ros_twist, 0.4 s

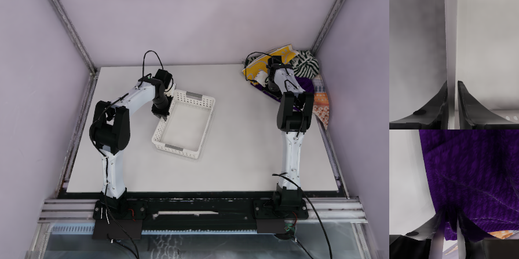R 533 -401 22, 28 -25 -93, 72 -59 37, 9. L 398 156 59, 23 -9 -97, -27 -96 2, 7. Camera -182 -7 953, 50 2 -87, 0 -100 -3

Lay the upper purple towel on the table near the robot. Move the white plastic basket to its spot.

right_twist: {linear: {x: -0.006, y: 0.004, z: 0.026}, angular: {x: 0.00, y: 0.00, z: 0.00}}
right_gripper: {position: 0.000}
left_twist: {linear: {x: 0.000, y: -0.009, z: 0.025}, angular: {x: -0.03, y: 0.00, z: 0.02}}
left_gripper: {position: 0.000}
